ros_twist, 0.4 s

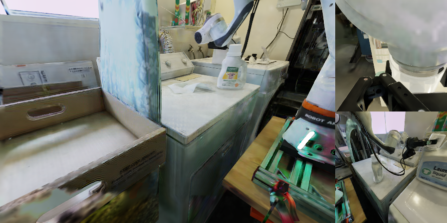R 599 -462 323, -7 -98 17, 100 -6 4, 63. Camera 49 639 247, 66 -59 -46, -67 -74 -1

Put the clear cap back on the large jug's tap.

twist: {linear: {x: 0.001, y: 0.003, z: -0.012}, angular: {x: 0.00, y: -0.01, z: 0.00}}
gripper: {position: 0.023}
